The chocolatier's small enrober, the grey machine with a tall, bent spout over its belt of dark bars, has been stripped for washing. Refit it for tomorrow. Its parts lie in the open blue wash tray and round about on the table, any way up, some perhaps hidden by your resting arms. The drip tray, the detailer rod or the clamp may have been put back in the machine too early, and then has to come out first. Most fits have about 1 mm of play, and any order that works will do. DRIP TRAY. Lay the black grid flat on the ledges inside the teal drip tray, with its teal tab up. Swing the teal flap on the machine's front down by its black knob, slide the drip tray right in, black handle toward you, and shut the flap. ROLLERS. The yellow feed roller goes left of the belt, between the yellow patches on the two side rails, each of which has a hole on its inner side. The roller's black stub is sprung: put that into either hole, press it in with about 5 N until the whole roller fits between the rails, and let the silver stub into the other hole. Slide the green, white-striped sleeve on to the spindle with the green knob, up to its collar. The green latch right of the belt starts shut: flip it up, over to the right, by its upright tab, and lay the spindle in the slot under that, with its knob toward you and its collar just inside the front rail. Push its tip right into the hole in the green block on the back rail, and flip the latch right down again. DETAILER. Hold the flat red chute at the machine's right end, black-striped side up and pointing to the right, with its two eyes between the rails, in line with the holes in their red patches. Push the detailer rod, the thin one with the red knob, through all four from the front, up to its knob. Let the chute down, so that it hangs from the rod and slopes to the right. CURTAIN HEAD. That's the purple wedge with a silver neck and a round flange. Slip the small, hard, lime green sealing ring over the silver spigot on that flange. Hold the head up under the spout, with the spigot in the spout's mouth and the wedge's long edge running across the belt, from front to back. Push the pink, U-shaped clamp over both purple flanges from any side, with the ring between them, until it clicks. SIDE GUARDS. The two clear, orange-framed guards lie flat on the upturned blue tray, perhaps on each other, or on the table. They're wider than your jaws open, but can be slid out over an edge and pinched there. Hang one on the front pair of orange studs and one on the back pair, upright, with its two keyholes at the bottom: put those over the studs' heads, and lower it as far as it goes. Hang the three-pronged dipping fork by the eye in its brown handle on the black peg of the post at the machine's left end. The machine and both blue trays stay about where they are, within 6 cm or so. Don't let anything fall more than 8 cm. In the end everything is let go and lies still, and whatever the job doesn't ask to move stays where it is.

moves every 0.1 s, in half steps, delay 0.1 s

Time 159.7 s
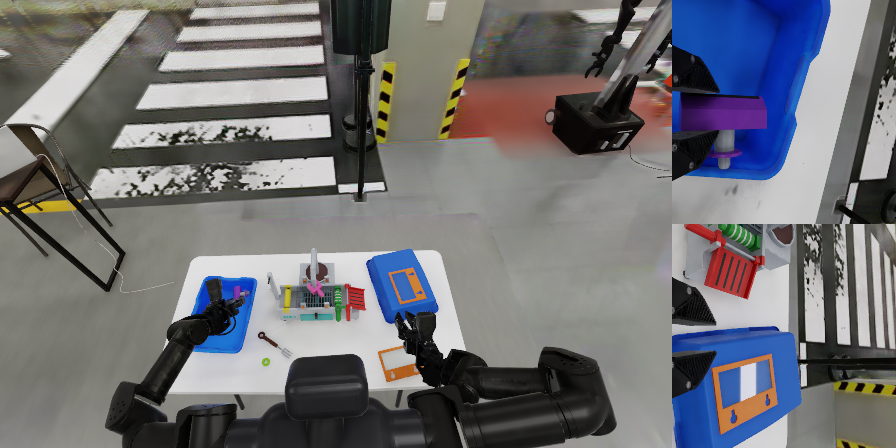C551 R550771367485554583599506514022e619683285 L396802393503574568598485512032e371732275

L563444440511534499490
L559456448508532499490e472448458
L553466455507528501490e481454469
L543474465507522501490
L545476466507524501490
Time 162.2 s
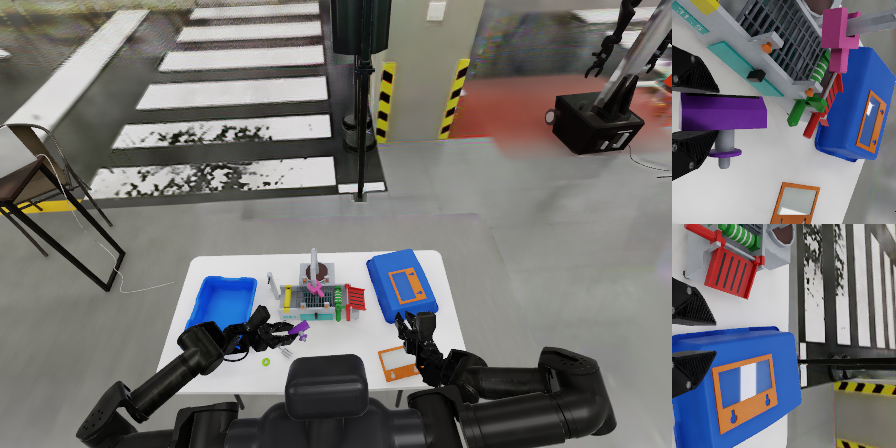C551 R550771367485554583599506514022e619683285 L461789356569566531547491412032e369729272

L553518494499522504490
L559528496499524507490
L561526494499522507490
L558530498498520506490
L557538502498520506490e547540547
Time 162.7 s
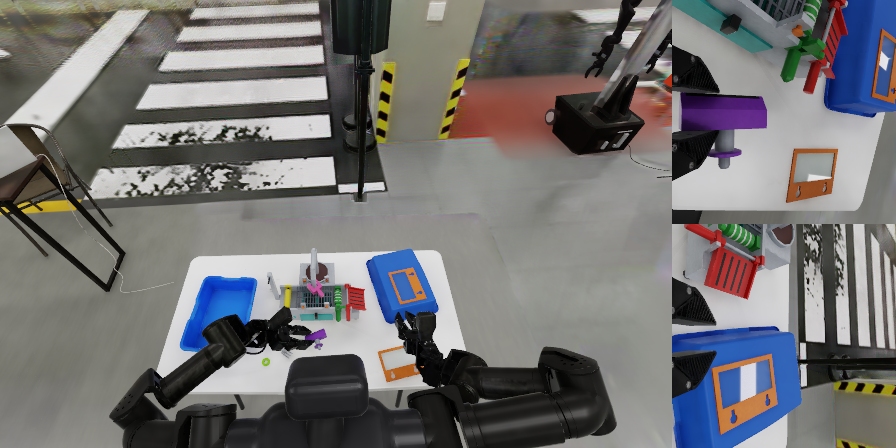C551 R550771367485554583599506514022e619683285 L475797354569571516530492405032e378739283

L558542500497520508490e550538547
L556544503497518508490
L552548508497516508490
L545546508497514508490
L531526506499508504490
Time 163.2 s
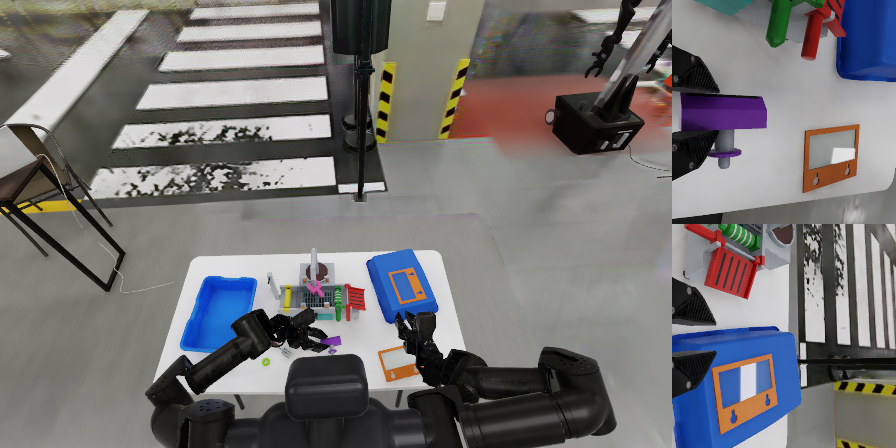C551 R550771367485554583599506514022e619683285 L487809354566575504517490402032e388746293

L524522509500506503490
L521526509499506504490
L523524506498506503490
L519518505499506502490
L515514507
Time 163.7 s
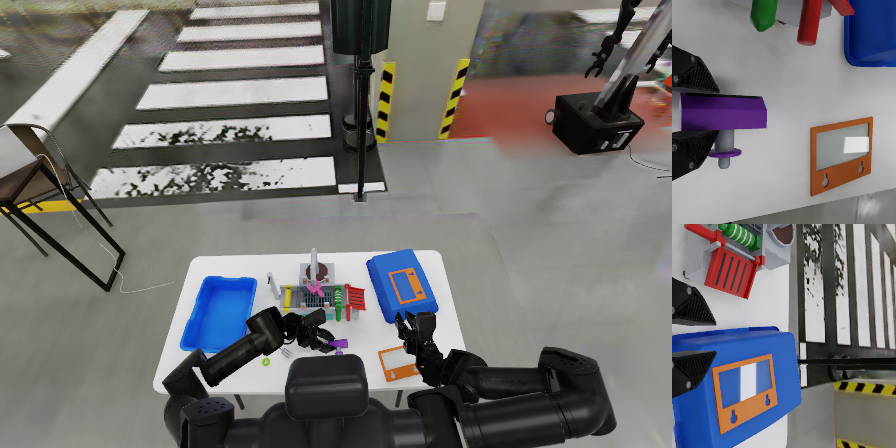C551 R550771367485554583599506514022e619683285 L491815356563577500513489401032e395748298

L513512506500504503490
L512508504
L512508504
L509510505499502502490
L512508504
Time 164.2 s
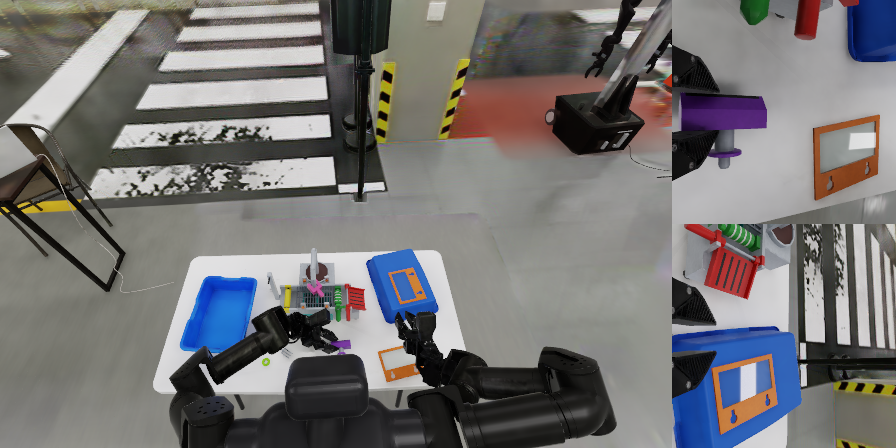C551 R550771367485554583599506514022e619683285 L494819356562578497511488401032e398749300

L509502505
L505500504
L502498504
L503496502
L503496502
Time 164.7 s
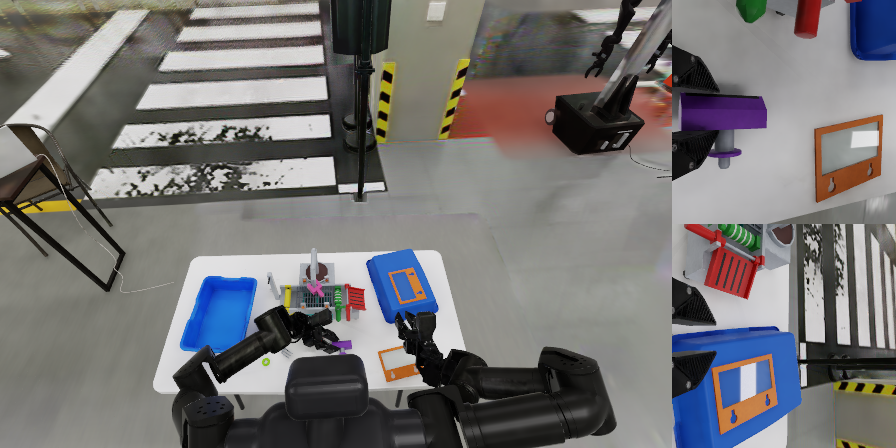C551 R550771367485554583599506514022e619683285 L495819357562578497510488401032e399749301

L503496502
L502498501
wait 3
L500508500502502501490
L500518500
L500520500
L500512500
L500512497
L498516499
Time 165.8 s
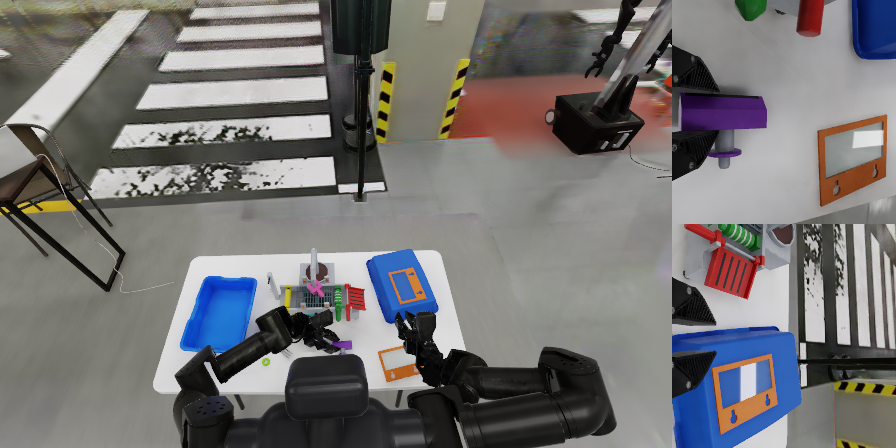C551 R550771367485554583599506514022e619683285 L495822357562579498509490401032e400749301

L498518499
L498518499
L500512497
L500508497
hold
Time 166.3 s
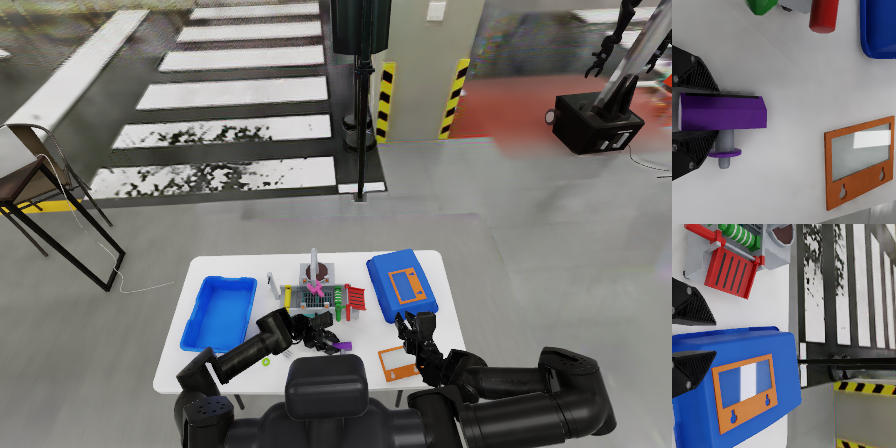C551 R550771367485554583599506514022e619683285 L495825357562579497509489401032e401750301

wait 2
L498502499500500500514
L498502499500500500514
L498500499500500500512
L500500500500500500506
hold
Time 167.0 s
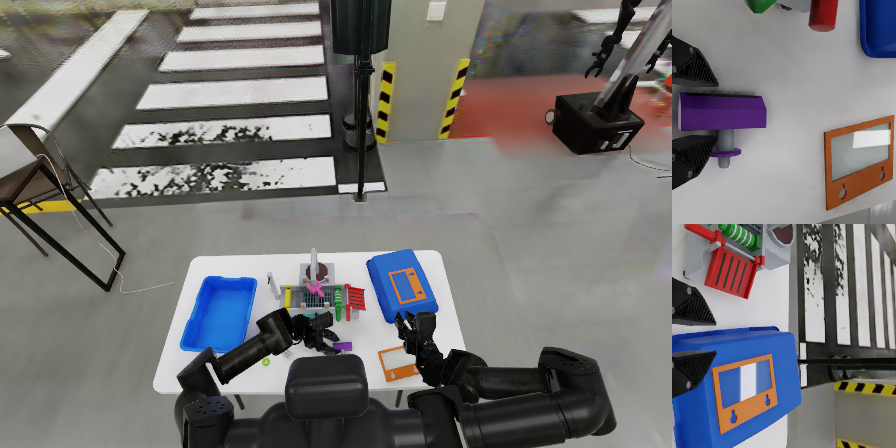C551 R550771367485554583599506514022e619683285 L495825357562579497509490401044e400750301

hold
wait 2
L486484502
L472466500
L456448504
L452436506
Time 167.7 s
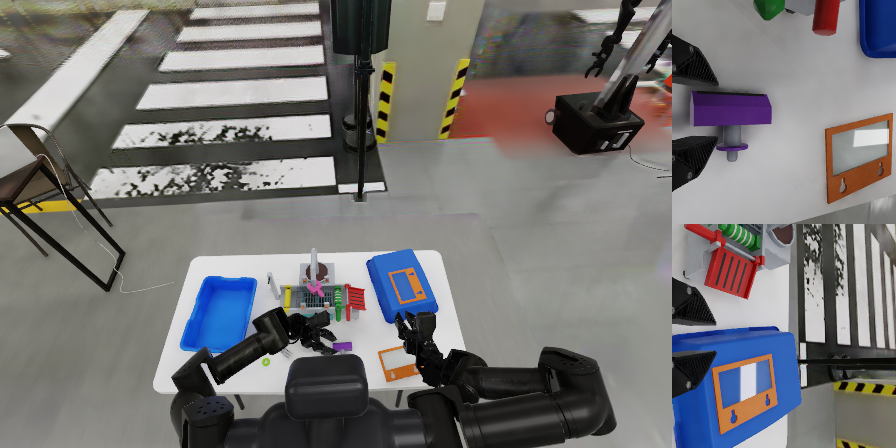C551 R550771367485554583599506514022e619683285 L489818356562579497509489401044e396748300

L469460506
L491486505
hold
hold
R485510496516474505508 L462498487504510511500
R471520492533448513508 L421496481507520523500
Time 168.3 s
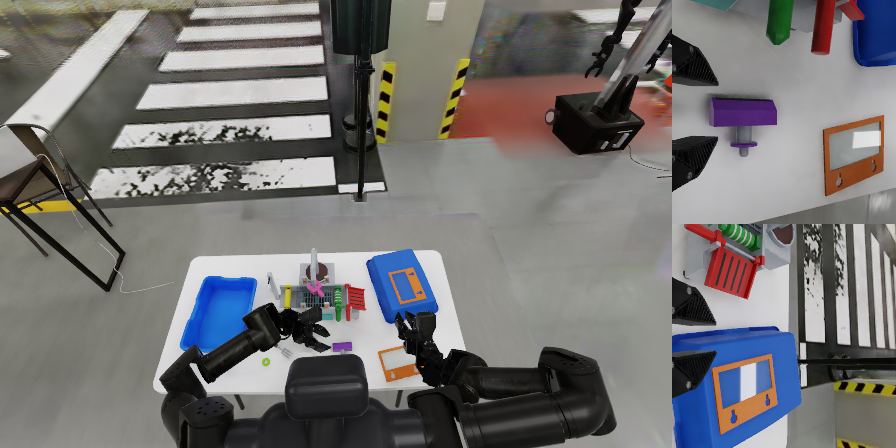C551 R545769367470544585595508530026e620688283 L481814355557582495505491400044e389742299

R485546480533446510511 L398494483509524530505
R487542484532448508507 L401494483512524530505
R484538488535448505513 L404494480512524530506
R483534492538446504510 L405494478509524530500
R482534496538446500511 L405494481510524529505
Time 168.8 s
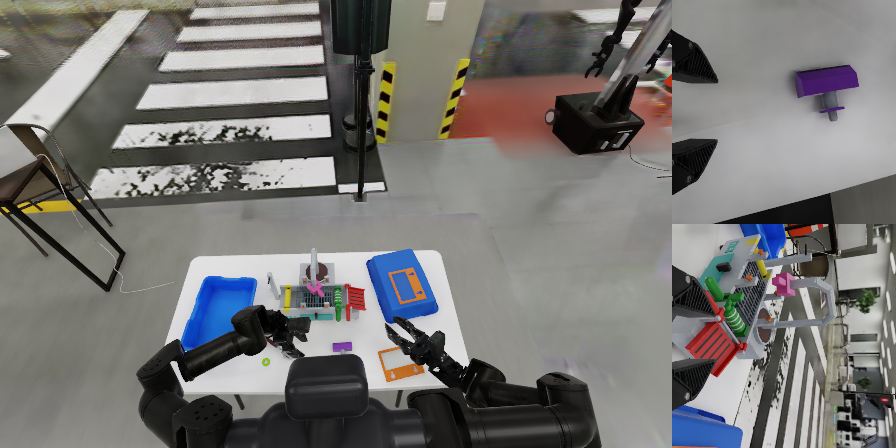C551 R537777361428517567569500573041e619707279 L458813350534594493486498401050e380732298

R485528503541448497507 L402494481510524529500
R482526504541448494513 L402494479509522530500
R480526502541450489510 L404494480509522530500e469472468
R481526505542452485512 L405494478509524527500e471474462
R478526503544450484508 L405496475509524527500
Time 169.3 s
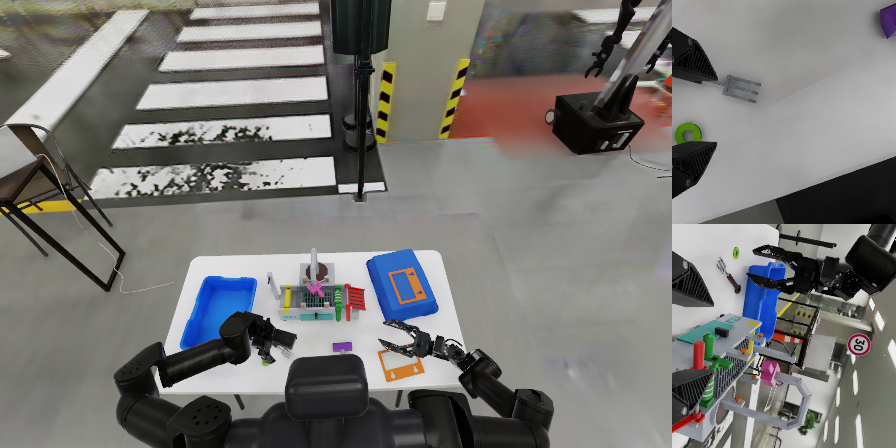C551 R529785356402506521517462591058e605737283 L430812344504600499463500407053e372723292

R475528503545452479513 L442498482505512517500
R472530503544454476510 L484500495
R473526502545458472512
R472526500545460469508e451512558
R473522499546462468513e466508540
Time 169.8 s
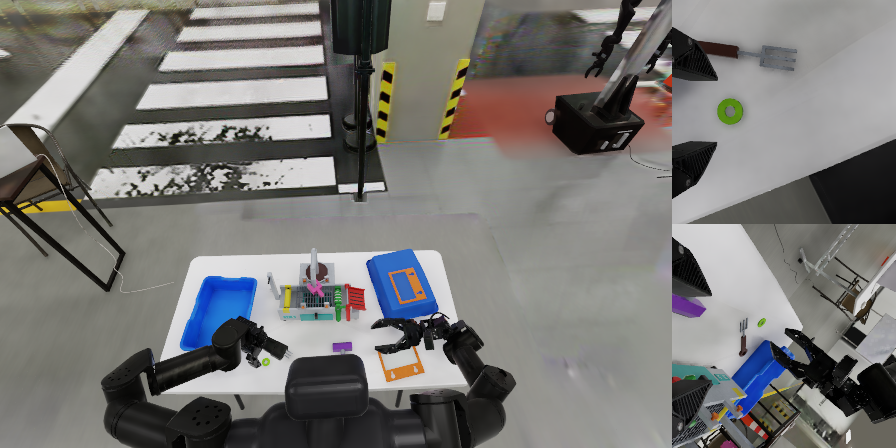C551 R522795353407532484466432565074e592747298 L426812343500600500460500408053e369720288

R466520501548466469510
R467516500550468466513
R464516497551470464509
R464516494553476463513
R462518490553480463509
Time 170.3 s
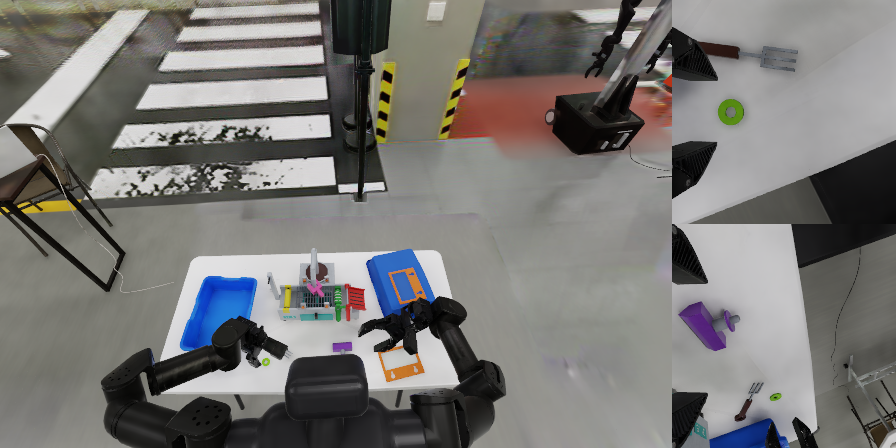C551 R515803352428568483430432523090e588750298 L426812343499600500460500408053e369720288

R462518487554484461509
R460518486554488458505
R460518483554494461500
R455518482555498462500
R458518479555506462500
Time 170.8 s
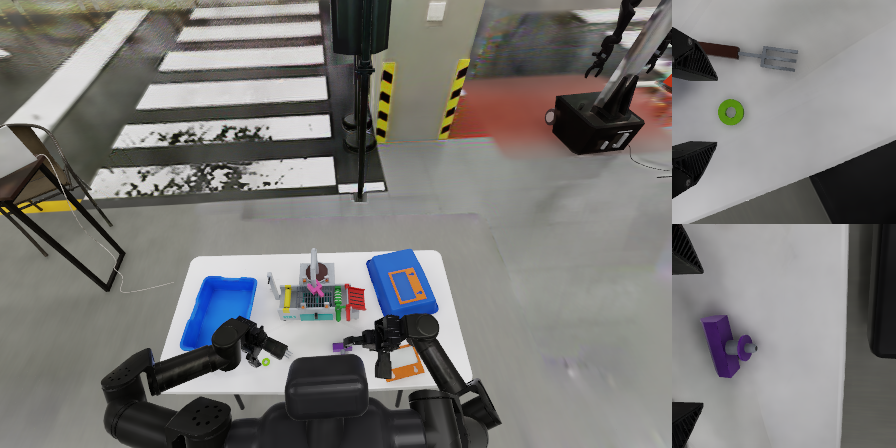C551 R509810351464591521407465490098e582759282 L426812343499600500460500408053e369720288

R455518477553508465500e454530410
R456520472546508470500e461518418
R463510473528504484500
R460514471532508482500
R481510492525508484500
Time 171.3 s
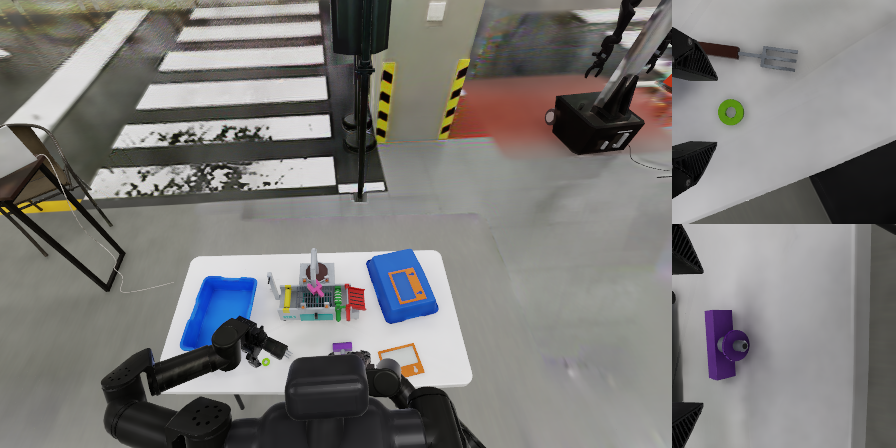C551 R502814350493579561400498492098e573765265 L426812343499600500460500408053e369720288

R470512471
R495502496
hold
hold
R498520516503500500500
R495538529504500498500
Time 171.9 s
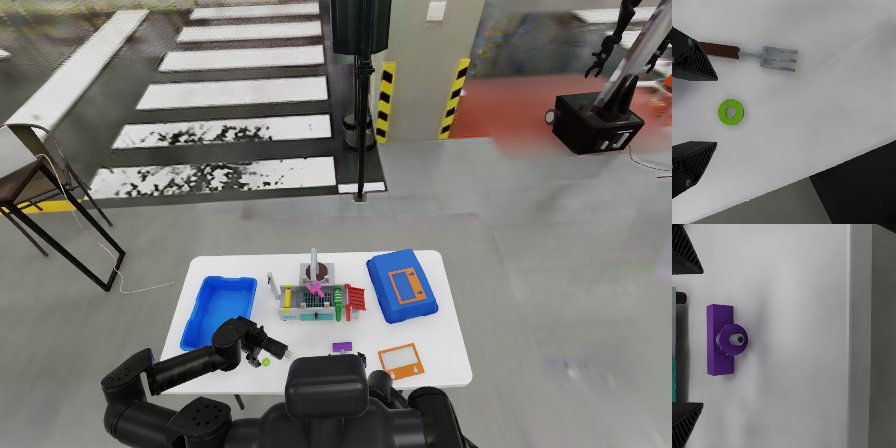C551 R499816349493578562400498492098e571765262 L426812343499600500460500408053e369720288

R497532523
R497524520503500500500
R498522522
R498524516
R498518516
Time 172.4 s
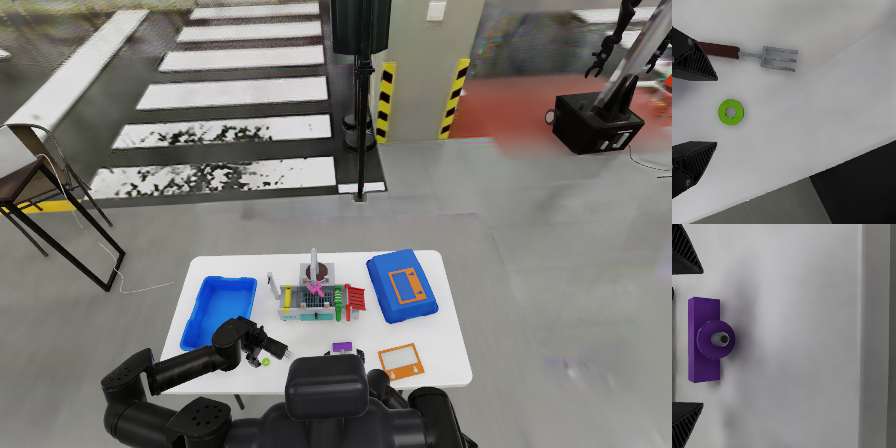C551 R499824355494577564400499492098e569766265 L426812343499600500460500408053e369720288

R498508509
R499506507
R498508509
R498510512e505500517
R498510512e506498518
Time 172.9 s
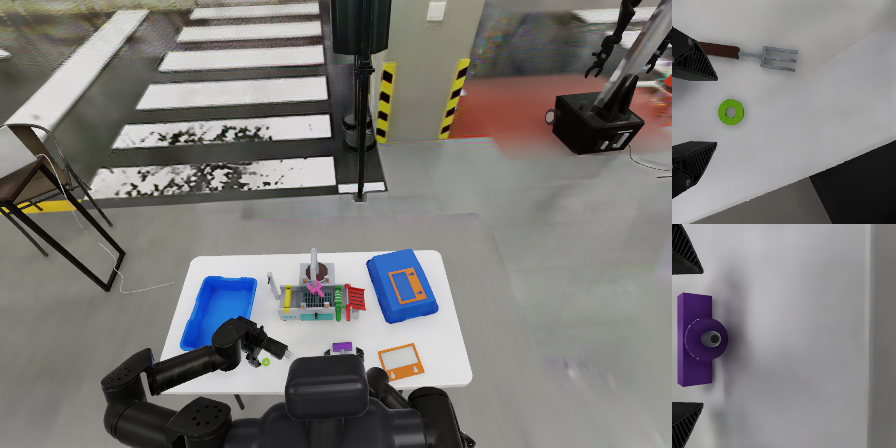C551 R498826356494577564400499492098e568766267 L426812343499600500460500408053e369720288

R501512511
R501508506
hold
hold
R499500502501498498460
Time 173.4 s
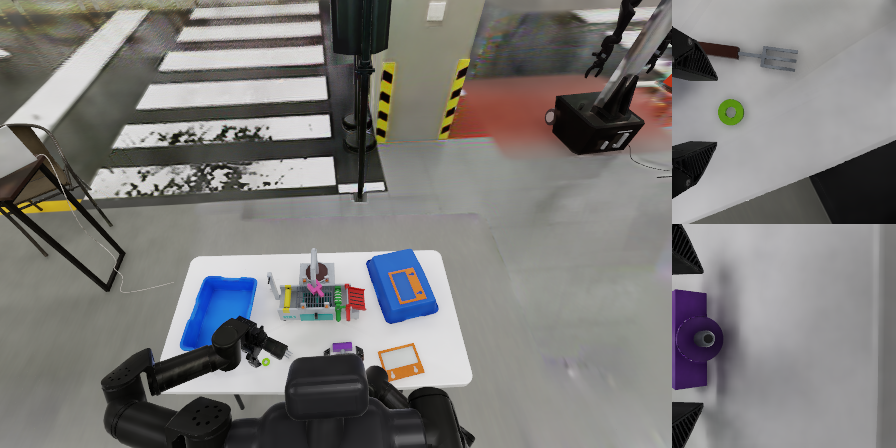C551 R499828358494577564400499492098e569766269 L426812343499600500460500408053e369720288

R499500502501498498460
R500500500500500500460
R503500500500500500460
R501500498500500500460
R500500500500500500460
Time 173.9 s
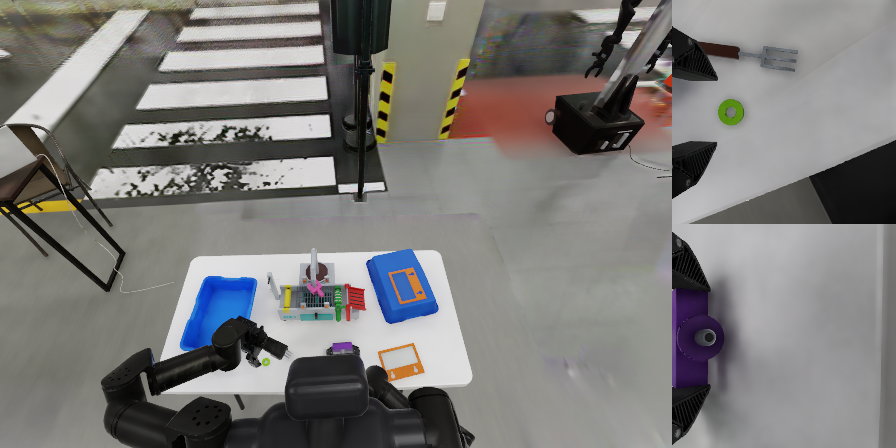C551 R498828358494577564400500491076e569766269 L426812343499600500460500408053e369721288

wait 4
L501526498
L501546498
L501542493
L499534494
L500532497
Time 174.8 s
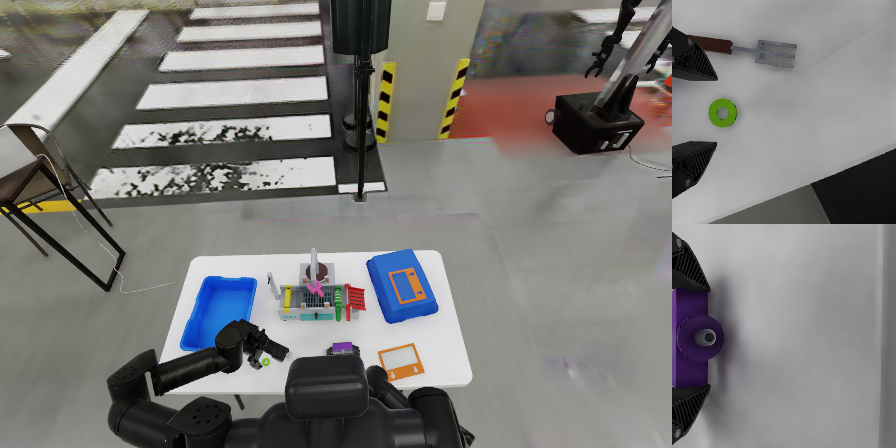C551 R498828358494577564400500491076e569766269 L425819343500600501460500408053e370723289

L499530494
L501524496
L501520498
L501518498
L501516498
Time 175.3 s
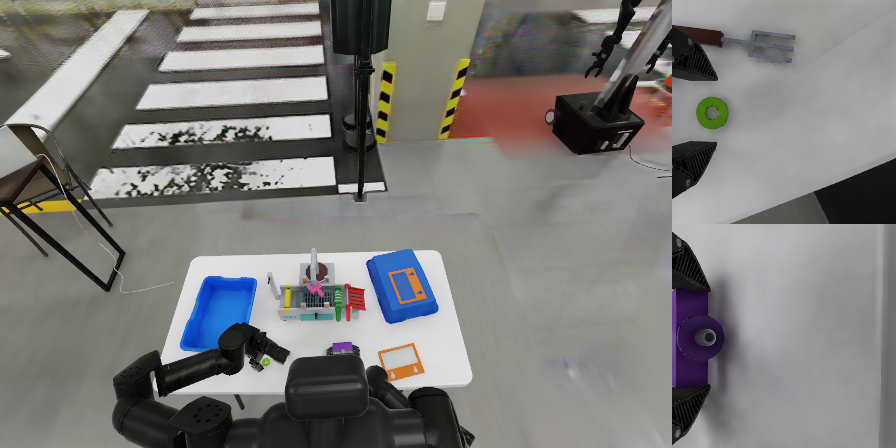C551 R498828358494577564400500491076e569766269 L425826343499600500460500408053e372725290

L501516496
L501516496
L501512498
L501504498
hold
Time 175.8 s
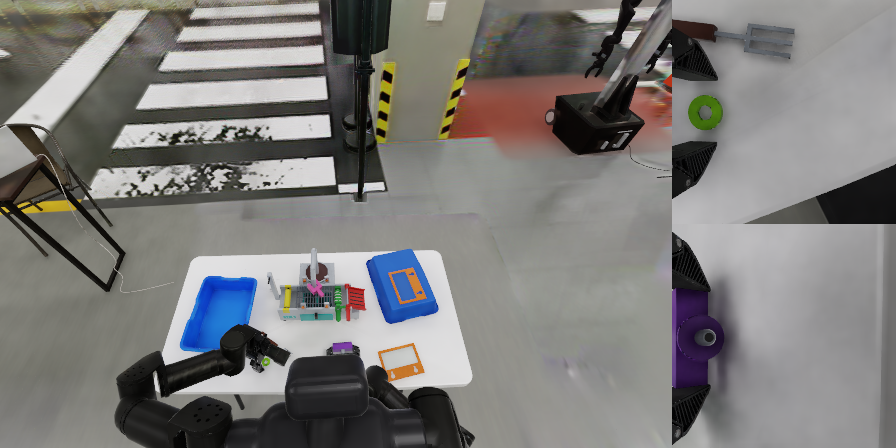C551 R498828358494577564400500491076e569766269 L425828343499600500460500408053e372726290

hold
hold
L501502498500502500460
L501502498500502500460
L501500498500500500460
L498504493497498500472
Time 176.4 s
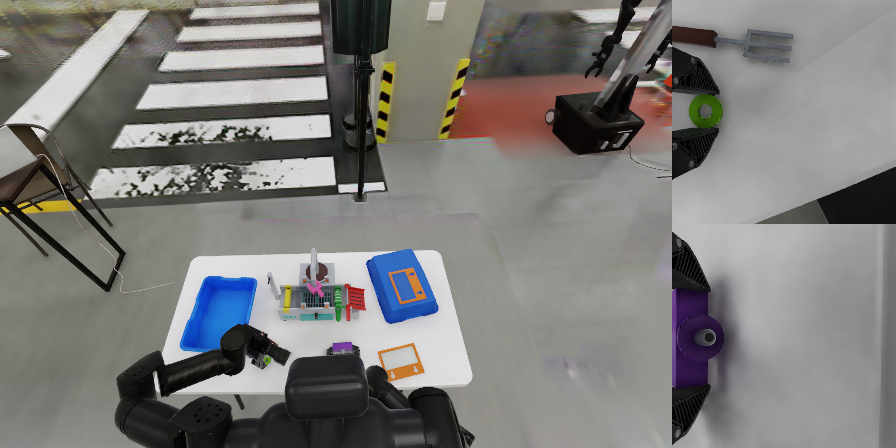C551 R498828358494577564400500491076e569766269 L426827344500600501459501409030e372726290

L498504493497500500472
L498504493499500502472
L498504493
L498504493
L498504493
L498504493
